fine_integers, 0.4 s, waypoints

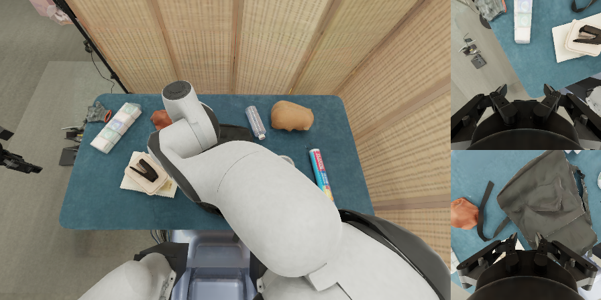R 490 122 164, -2 0 -100, -55 -84 1, 44. L 341 656 250, 0 0 -100, -36 -93 0, 85. Camera 224 -11 835, 36 2 -93, 8 -100 1
49003,12238,16402,30046,-8971,-329,4414,34133,65648,25049,-30866,5719,28,8497

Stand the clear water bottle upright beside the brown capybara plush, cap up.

52110,2908,16450,25708,-19812,-1498,4428,34137,65642,25037,-30870,5717,35,8496
